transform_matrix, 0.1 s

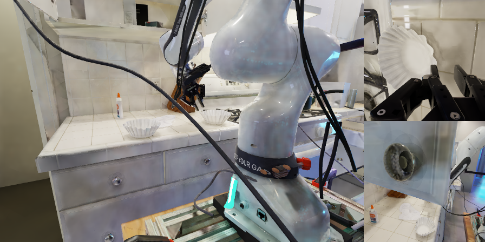R 479 -110 93, -1 -47 -89, -1 89 -46, 28. Camera -270 316 234, 89 -40 -24, -41 -91 0
matrix: -1.000 -0.015 -0.010 0.479 -0.008 0.885 -0.465 -0.110 0.016 -0.465 -0.885 0.093; gripper: 0.028

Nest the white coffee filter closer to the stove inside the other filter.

matrix: -1.000 0.001 0.000 0.489 0.001 0.873 -0.487 -0.116 0.000 -0.487 -0.873 0.090
